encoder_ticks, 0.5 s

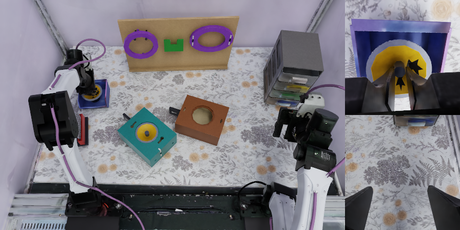R joints -21 38 41 -38 -11 -7, 228 -360 201, 82 -11 -56, -13 -99 -1, 79. L joints 9 115 85 -31 2 0, 456 378 71, 48 5 -87, 14 -99 2, 16. Camera -173 12 972, 50 2 -87, 1 -100 -2
1810,2482,2516,1616,1926,1970,79,2151,3356,3019,1690,2066,2051,16

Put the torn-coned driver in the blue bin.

1810,2482,2516,1616,1926,1970,80,2149,3377,3020,1701,2068,2053,0
